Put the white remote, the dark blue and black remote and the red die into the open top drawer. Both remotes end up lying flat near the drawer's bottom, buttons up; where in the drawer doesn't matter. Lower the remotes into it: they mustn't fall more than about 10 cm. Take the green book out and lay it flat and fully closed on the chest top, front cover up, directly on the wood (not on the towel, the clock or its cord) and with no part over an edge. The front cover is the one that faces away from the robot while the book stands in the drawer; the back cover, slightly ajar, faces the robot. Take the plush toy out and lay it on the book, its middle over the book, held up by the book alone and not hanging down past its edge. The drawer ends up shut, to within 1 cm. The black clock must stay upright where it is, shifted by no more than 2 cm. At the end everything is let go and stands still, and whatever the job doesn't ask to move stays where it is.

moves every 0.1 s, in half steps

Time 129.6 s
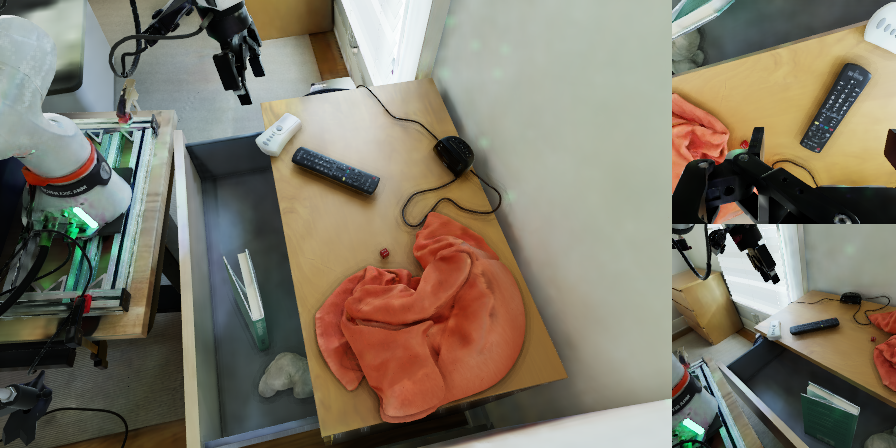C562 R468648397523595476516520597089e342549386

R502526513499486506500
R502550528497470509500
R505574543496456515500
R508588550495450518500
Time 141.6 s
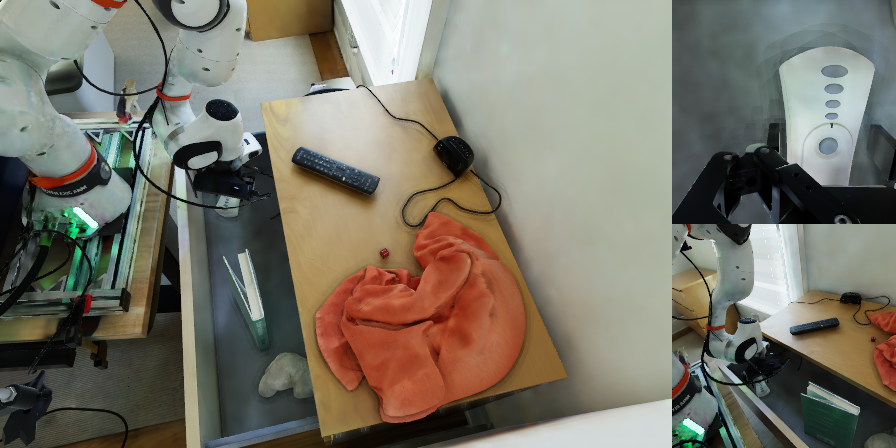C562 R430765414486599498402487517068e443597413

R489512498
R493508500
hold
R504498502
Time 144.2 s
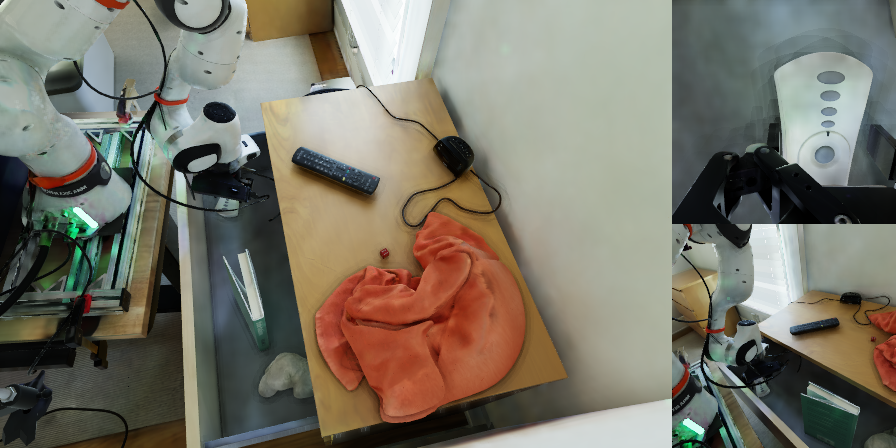C562 R429766414487599498402487518068e443599414

hold
hold
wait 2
R506462501
R511424502
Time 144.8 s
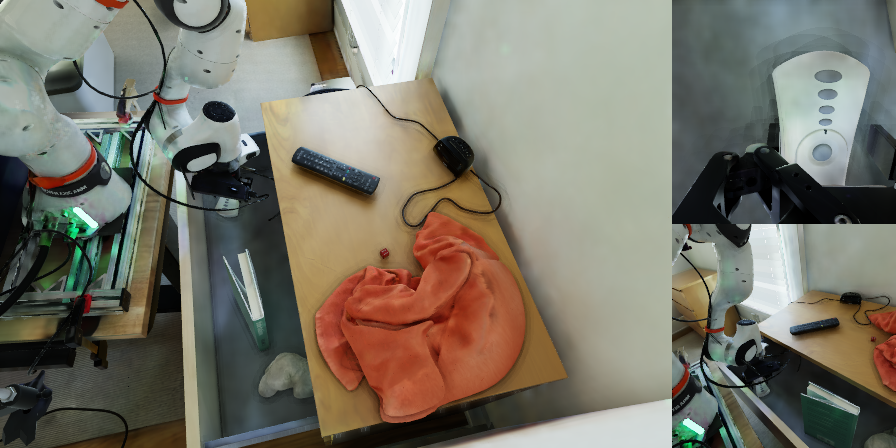C562 R429765414487599498402487517068e442596413

R517380503
R519348504
R518330502
R517324500
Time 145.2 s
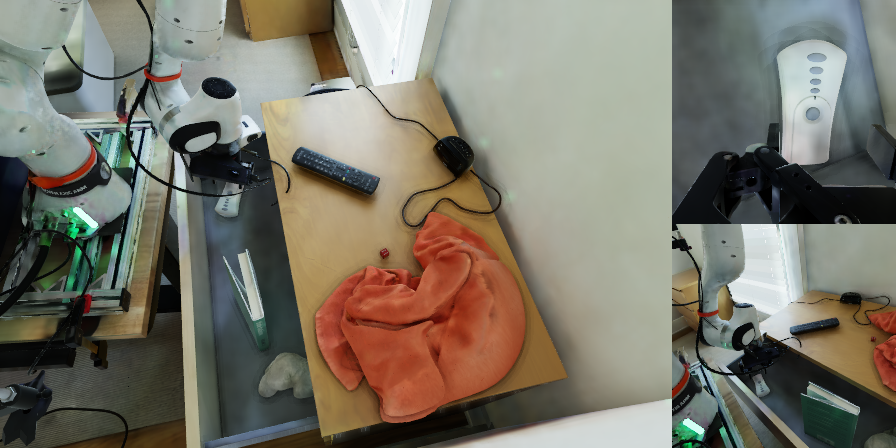C562 R433747415486599498402487517068e434577406

R516324499
R517328500
R519330499
R523332498
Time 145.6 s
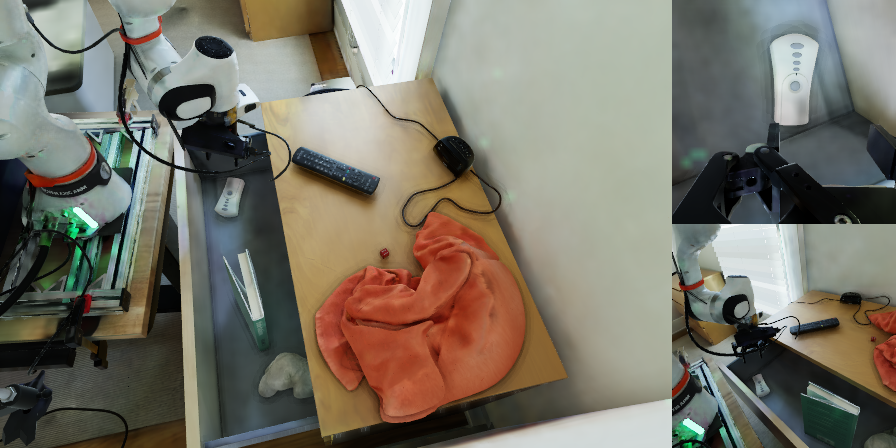C562 R434722416484599498403485517068e413554393

R538342491498510494500
R550350487497518492500
R564384490498530490500
R573416496500540490500
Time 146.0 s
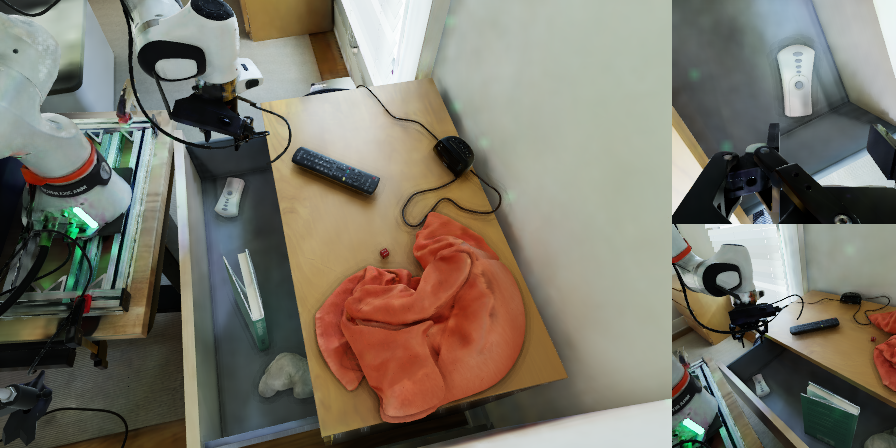C562 R440702412486599496405488528068e386544390

R577452503502546492500
R579476509504554495500
R583492515508556497500
R589498519506556498500
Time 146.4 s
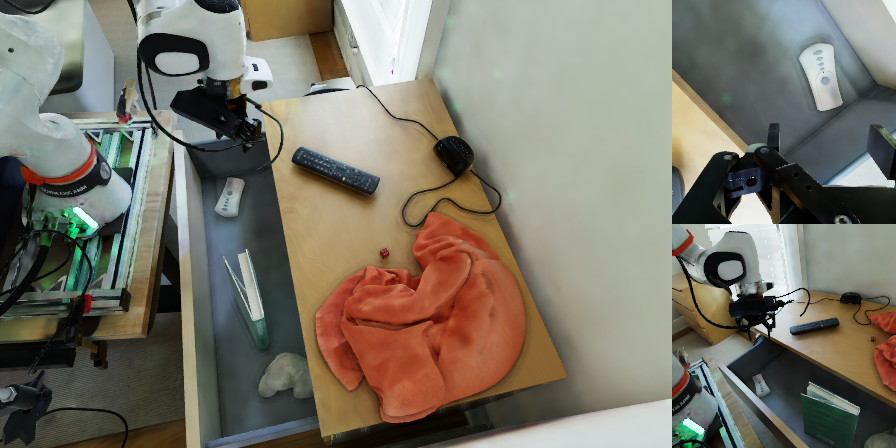C562 R448697407490599496414494551068e381544390

R591504519506554498500
R594508520506554498500
R596510519506554498500
R599510517508554497500
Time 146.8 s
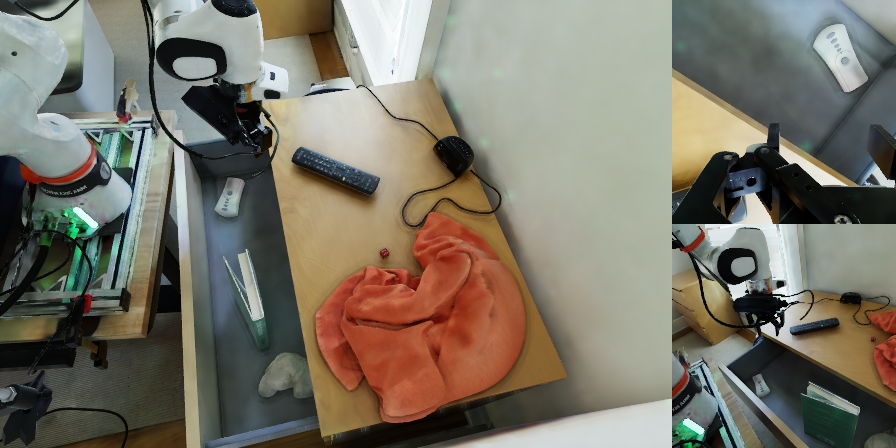C562 R455697405491600497429496570068e387544388

R601510515508554497500
R602512514507554495500
R604512513505556494521
R603514511505556494521
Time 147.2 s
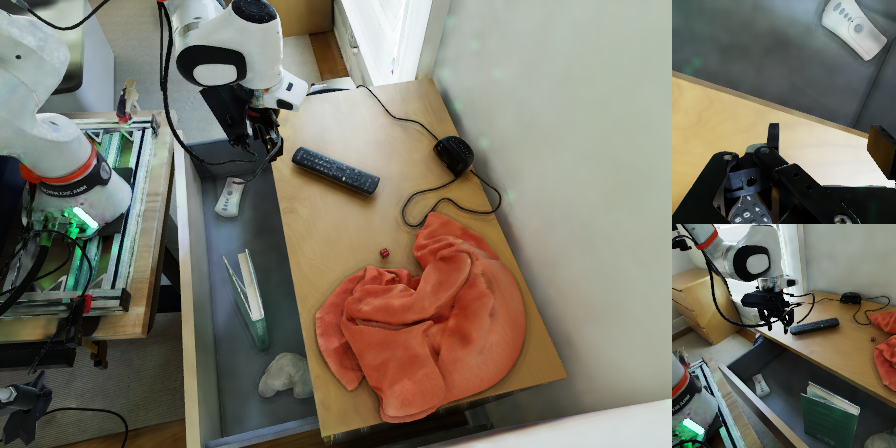C562 R465697403492600498451498587069e394545385

R603514511505554494520
R604514510505554494508
R606514509505554494500
R606516509504554495500
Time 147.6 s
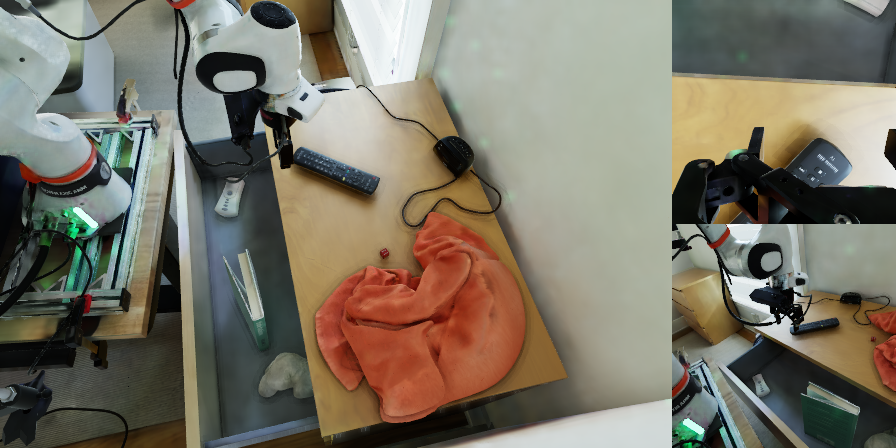C562 R476697400495600499480500598089e401547382

R603516509504554495500
R602518510504554495500
R602518510504554495500
R600518511502554496500
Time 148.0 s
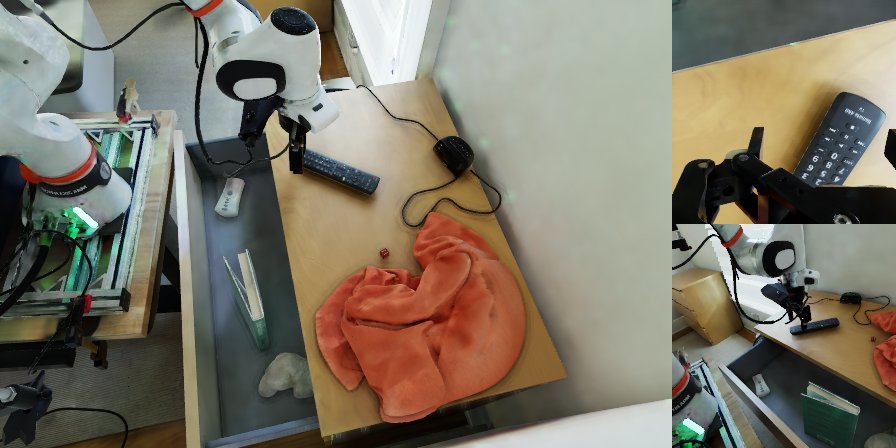C562 R485697397497600500505501600089e406549380

R597518510502550496500
R590518513502544496500
R580518513501538497500
R562518516502524499500
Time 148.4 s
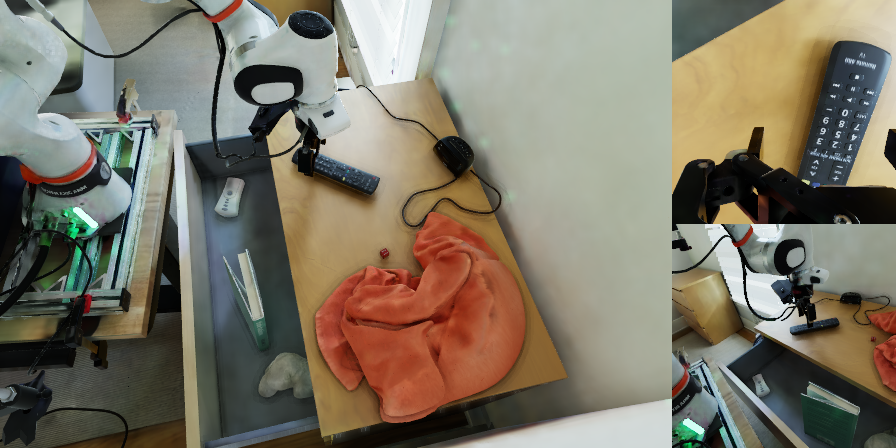C562 R494697395499600500530500595089e411551378

R556518517502520499500
R553516517502518499500
R552516515500518500500
R554516514500518500500
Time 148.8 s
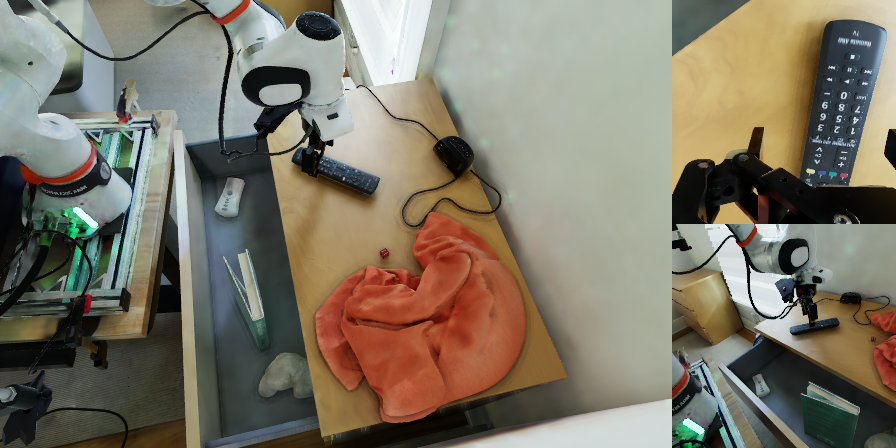C562 R497697395500600500539501592089e413552378

R554516514500518500500
R554518514502516499500
R549518515502514499500
R543518516502510499500
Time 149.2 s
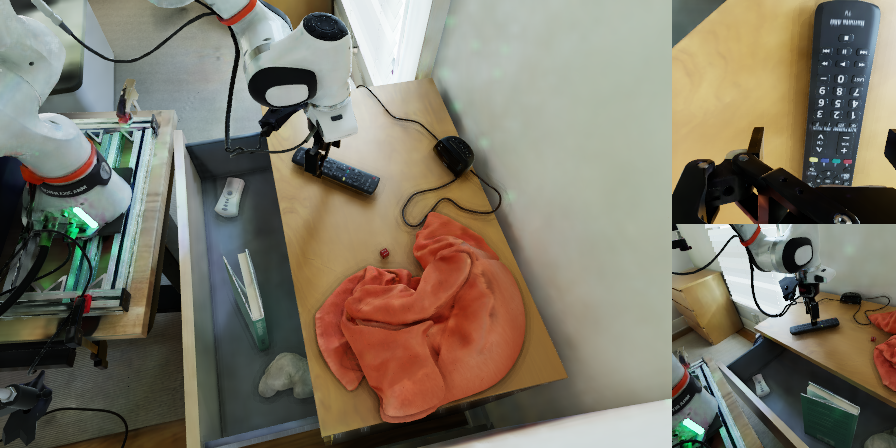C562 R500697394500600499545501589089e415553378

R537518518
R534518520
R534516520
R534516520
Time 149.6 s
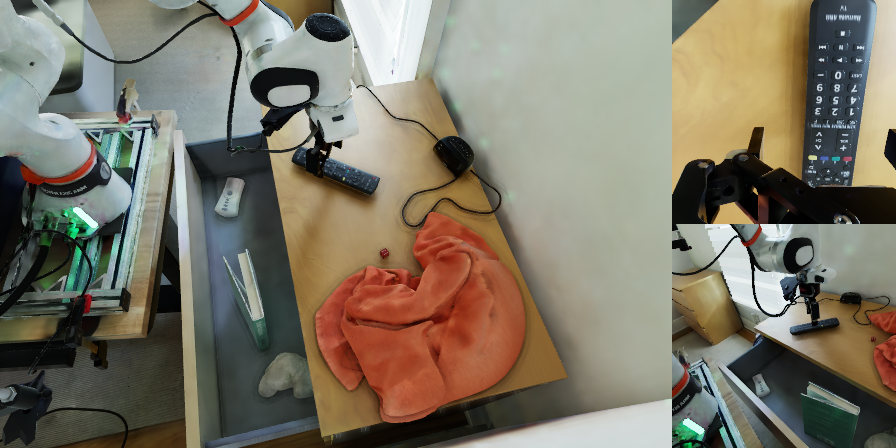C562 R501698394500600499547500588089e415554378

R530516518
R524514513
R515508504
R507502500
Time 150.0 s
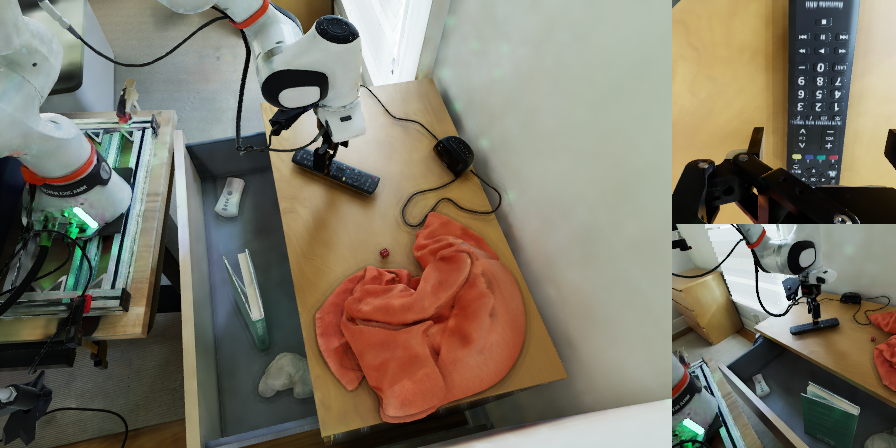C562 R505700397500600500547500588089e420556379

R501496497
R496492498
R494492499
R494492499
R494492499
R494492499
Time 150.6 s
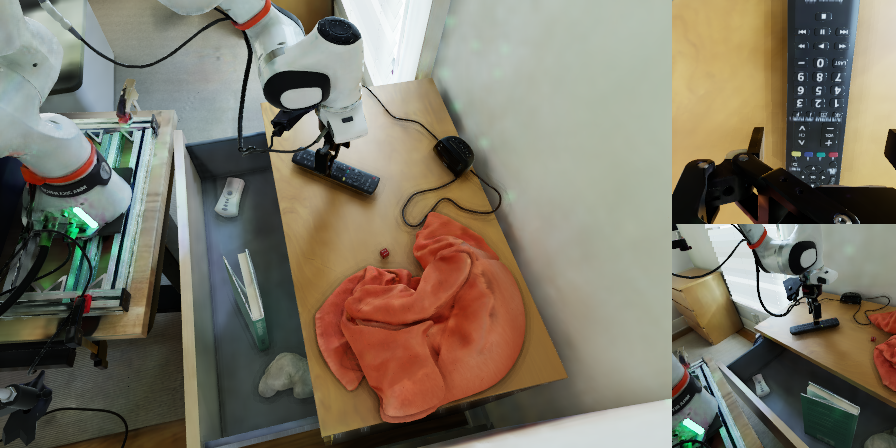C562 R505701397500600500547500588089e420557379

R494492499
R493494497
R492498498
R492500498
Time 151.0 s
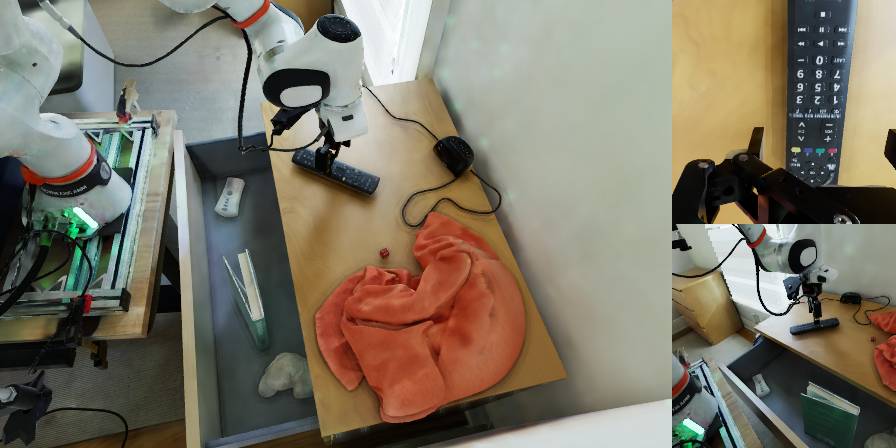C562 R505699396500600500547500588089e419556379

R492502498
R494502499
hold
hold
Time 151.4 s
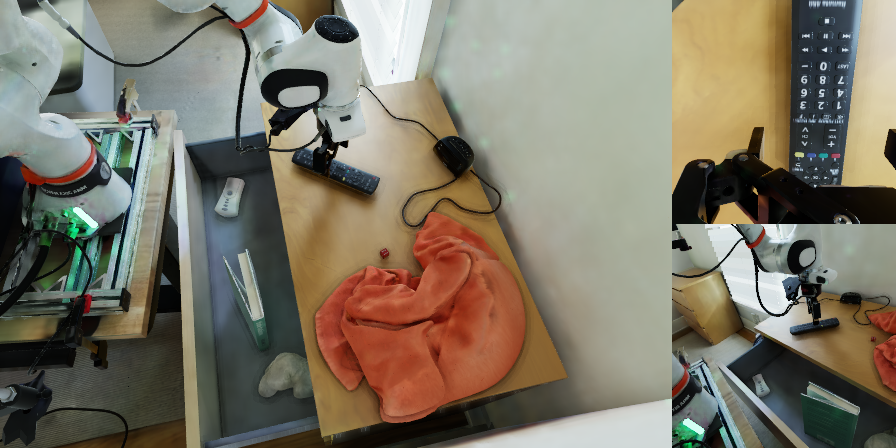C562 R504700396500600500547500588089e419556379

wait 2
R504530502
R504560502500498500500
R507578503
R509576503
R512566504
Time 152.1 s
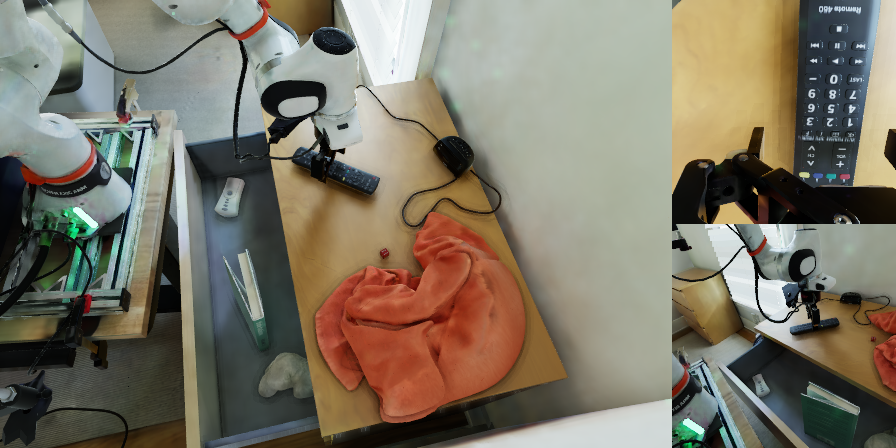C562 R503706396499600500546501589089e423558378

R515544504502500499460
R519526504501500497460
R522516504499500498460
R521512502499500498460
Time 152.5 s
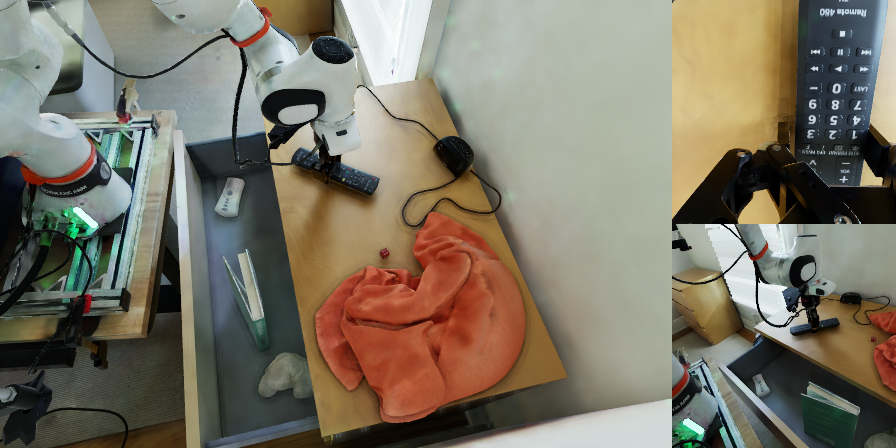C562 R502709396499600500546500589056e425560378

R521514502499500498460
R518514502499500498460
R518514502499500498460
R517514503500500500460
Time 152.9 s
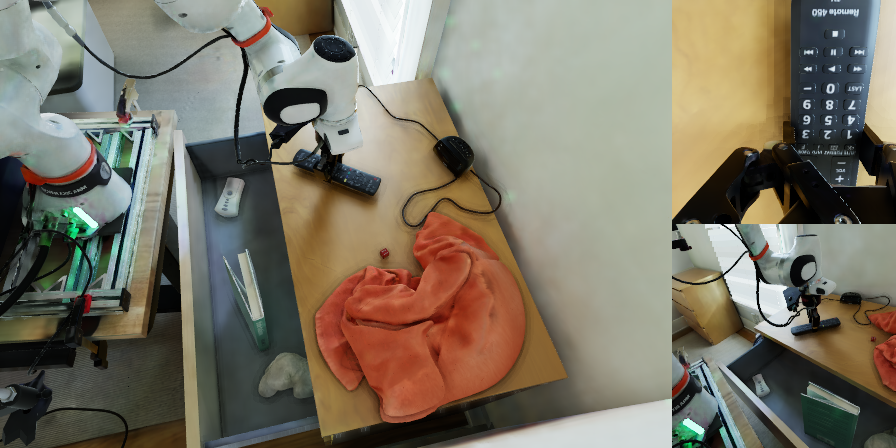C562 R504709396500600499546501589049e425560379

R511514502
R506514501
R501514502
R498514501
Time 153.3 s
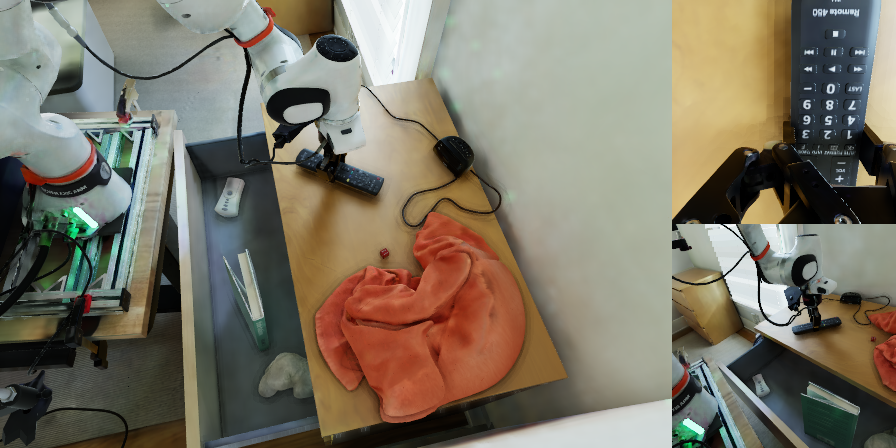C562 R505709397501600499546500589049e426561379

R498490501
R498468501
R496436501
R493406500
R488412501
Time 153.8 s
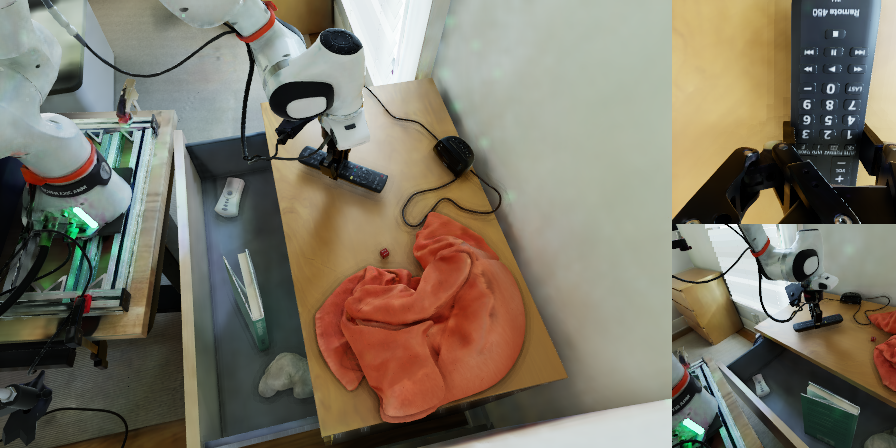C562 R507706396501600498546501589049e425560379

R483428504
R479452505
R475474505507502503490
R473484504508502504490
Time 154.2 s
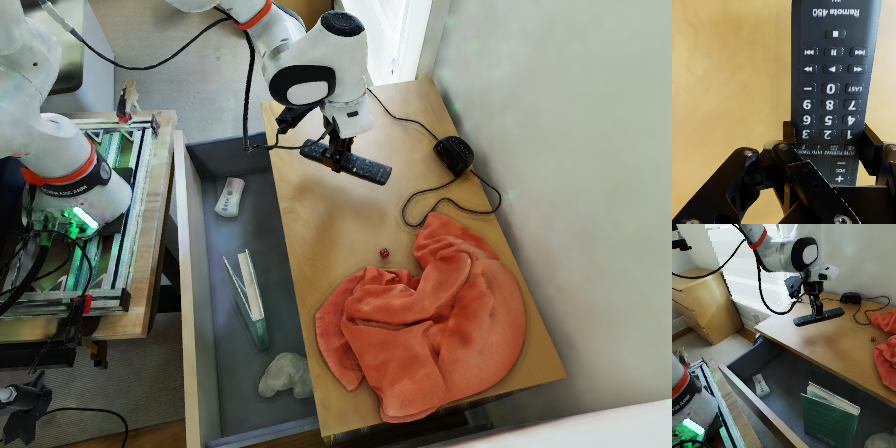C562 R508699396502600497546502589049e420557379

R472484505508502504490
R475484503505500504490
R480484499
R487486499
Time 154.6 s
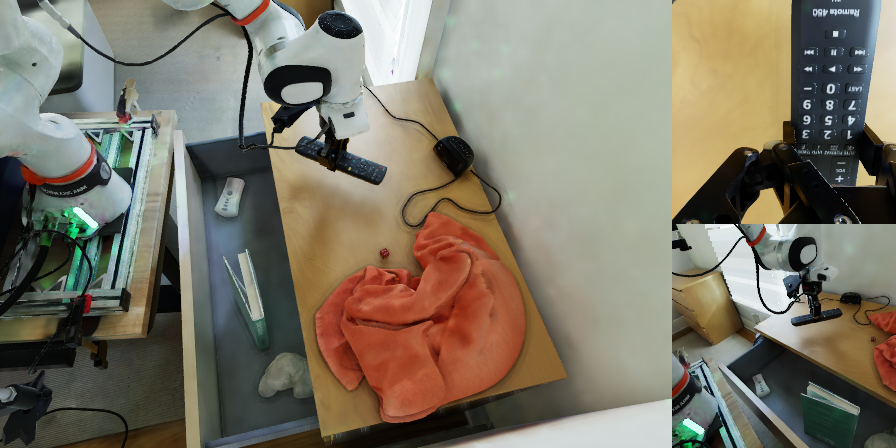C562 R505698397500600500546500589049e419556379

R493492500
hold
hold
R504504499
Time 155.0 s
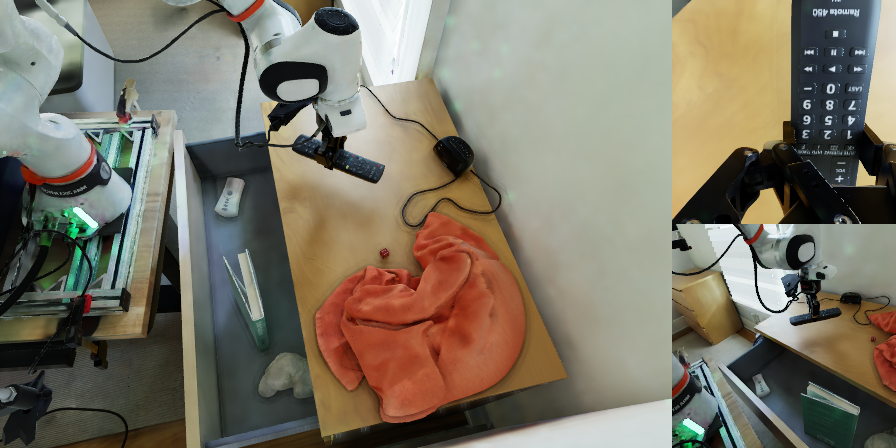C562 R504697397500600500546500589049e417554379

R506504501
R506504501
R506504501
R506504501
R506504501
R506504501
R506504501
R479504495500516500490
R453502489500534500490
R426500481498548501490
R410494475497554499490
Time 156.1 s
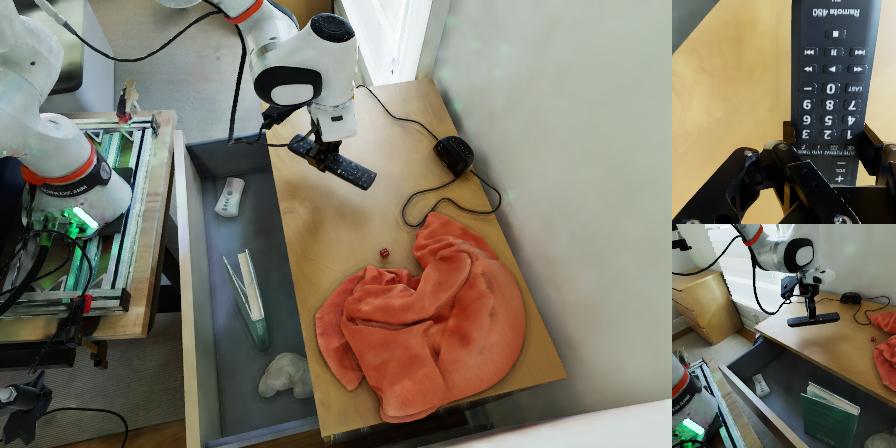C562 R499699396497600501558501581049e416554379

R401484473495558496490
R397478474494558495490
R395476475494560495490
R395476478494558495490
